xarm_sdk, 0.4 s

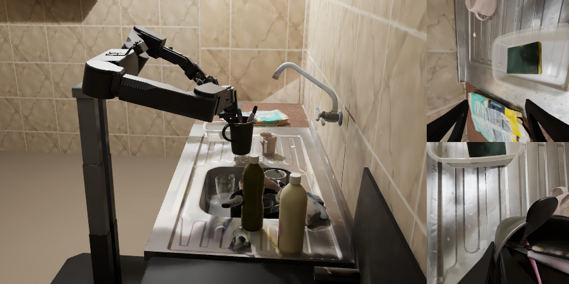R 437 200 159, 7 47 -88, 100 -2 7, 7. L 343 483 208, 70 -19 -69, -71 -8 -69, 69. Camera 536 -1773 789, -8 94 -34, 100 9 0
right.set_servo_cartesian([437.2, 200.4, 159.4, 175.5, -28.0, 91.1])
right.set_gripper_position(61)
left.set_servo_cartesian([343.5, 482.8, 208.0, -134.9, -11.0, -94.5])
left.set_gripper_position(585)

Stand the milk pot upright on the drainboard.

right.set_servo_cartesian([436.4, 200.6, 141.0, 175.5, -28.2, 91.3])
right.set_gripper_position(0)
left.set_servo_cartesian([343.5, 482.8, 208.0, -135.0, -10.9, -94.4])
left.set_gripper_position(597)
